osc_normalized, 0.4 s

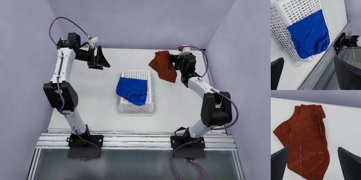R 487 -247 173, 93 12 -35, 13 -99 0, 87. L 376 193 253, 21 -81 -54, -33 -58 74, 87. Camera -136 27 961, 45 -1 -89, 1 -100 2

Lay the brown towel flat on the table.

done
